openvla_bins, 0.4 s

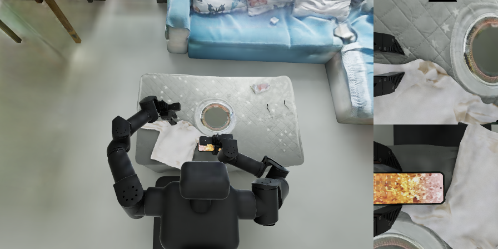R 176 146 1304, -8 31 95, 1 -95 32, 67. L -82 -30 1378, 33 30 89, -1 95 -32, 34. Camera 1335, 1 -31 -95

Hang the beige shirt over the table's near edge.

128 128 128 128 128 128 61 126 129 133 128 127 126 84
